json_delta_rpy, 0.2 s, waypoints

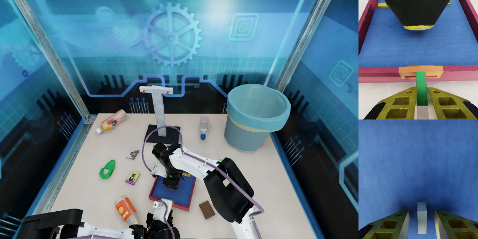R 293 -23 38, 0 0 -100, 97 -25 0, 24. L 180 7 37, 80 -20 -57, -25 -97 -1, 10. Camera -42 -63 807, 69 3 -72, 2 -100 -1

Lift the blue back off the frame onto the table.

{"right": {"position": {"x": -0.1, "y": -0.1, "z": 0.5}, "grip": 0.00}, "left": {"position": {"x": 0.0, "y": -0.1, "z": 0.0}, "rotation": {"roll": 0.1, "pitch": -0.1, "yaw": -0.1}, "grip": 0.00}}
